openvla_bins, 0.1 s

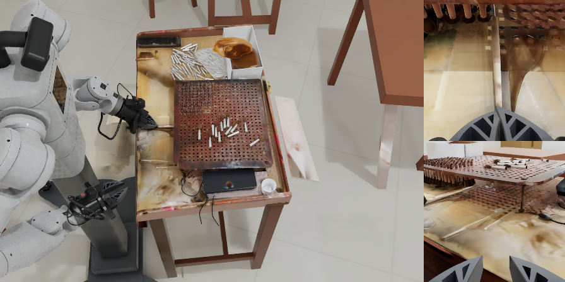R -284 151 1283, 73 -43 54, 67 63 -41, 21. L -208 -55 1459, 69 38 62, 4 83 -56, 3. Camera 1203, 0 -55 -84

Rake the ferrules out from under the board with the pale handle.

128 128 128 128 128 128 58 129 128 128 128 128 128 0
